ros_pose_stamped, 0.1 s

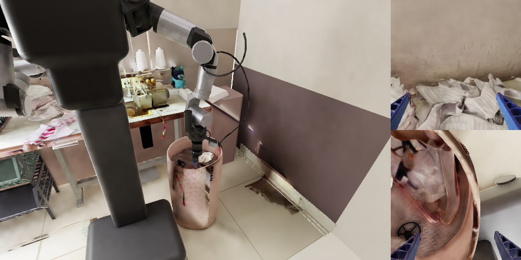R -128 -397 -151, 5 -7 -100, -92 37 -7, 82. L 442 215 229, 95 -15 -27, -15 -99 2, 103. Camera -855 -107 520, 79 -31 -52, -36 -93 0
right_pose: {position: {x: -0.1282, y: -0.3972, z: -0.1507}, orientation: {x: -0.558, y: 0.829, z: -0.044, w: 0.001}}
right_gripper: {position: 0.0819}
left_pose: {position: {x: 0.4423, y: 0.2147, z: 0.2293}, orientation: {x: 0.794, y: -0.055, z: 0.603, w: 0.055}}
left_gripper: {position: 0.1034}

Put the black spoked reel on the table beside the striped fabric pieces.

right_pose: {position: {x: -0.1209, y: -0.3962, z: -0.1315}, orientation: {x: -0.559, y: 0.828, z: -0.041, w: 0.002}}
right_gripper: {position: 0.0822}
